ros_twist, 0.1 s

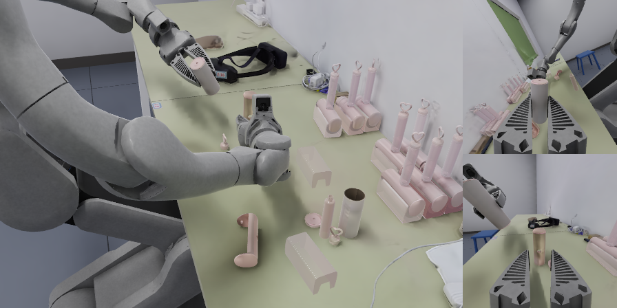R 540 141 67, 22 93 -30, 97 -23 0, 56. L 431 213 174, 30 -92 -26, -87 -15 -48, 41. Camera 161 -839 677, 26 78 -57, 95 -31 0

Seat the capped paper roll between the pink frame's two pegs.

right_twist: {linear: {x: 0.002, y: -0.002, z: 0.004}, angular: {x: 0.00, y: 0.00, z: 0.00}}
right_gripper: {position: 0.058}
left_twist: {linear: {x: 0.000, y: 0.000, z: 0.000}, angular: {x: 0.00, y: 0.00, z: 0.00}}
left_gripper: {position: 0.025}
